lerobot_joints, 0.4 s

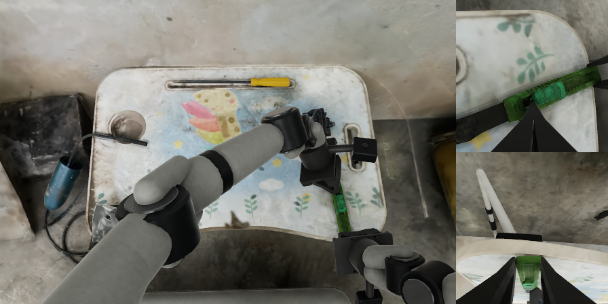R joints -59 66 -113 -112 -93 8 -33, 272 -224 15, 45 2 -89, -8 100 -2, 23. L joints -44 -16 -68 -40 11 24 -65, 370 -205 20, -45 -45 -77, -89 23 38, 0. Camera 126 28 894, 35 -3 -94, -4 -100 2
{"right_j1.pos": -58.7, "right_j2.pos": 66.3, "right_j3.pos": -112.7, "right_j4.pos": -112.1, "right_j5.pos": -93.3, "right_j6.pos": 7.5, "right_j7.pos": -33.3, "right_grip.pos": 25, "left_j1.pos": -43.7, "left_j2.pos": -16.4, "left_j3.pos": -68.5, "left_j4.pos": -39.9, "left_j5.pos": 11.1, "left_j6.pos": 24.3, "left_j7.pos": -64.8, "left_grip.pos": 0}

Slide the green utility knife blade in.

{"right_j1.pos": -58.8, "right_j2.pos": 66.2, "right_j3.pos": -112.5, "right_j4.pos": -112.1, "right_j5.pos": -92.9, "right_j6.pos": 6.9, "right_j7.pos": -32.5, "right_grip.pos": 0, "left_j1.pos": -43.0, "left_j2.pos": -15.1, "left_j3.pos": -69.8, "left_j4.pos": -43.2, "left_j5.pos": 12.7, "left_j6.pos": 25.6, "left_j7.pos": -63.0, "left_grip.pos": 0}
